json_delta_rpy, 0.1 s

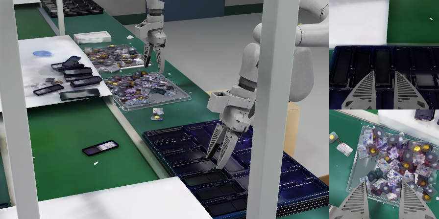R 416 -275 118, 4 2 -100, 33 -94 -1, 97. L 510 533 93, 37 0 -93, 1 -100 0, 56. Camera 1126 1698 837, -33 -85 -40, -93 36 0

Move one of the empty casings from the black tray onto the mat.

{"right": {"position": {"x": 8.9, "y": 11.0, "z": -3.3}, "rotation": {"roll": -0.1, "pitch": 0.1, "yaw": -0.6}, "grip": 0.69}}
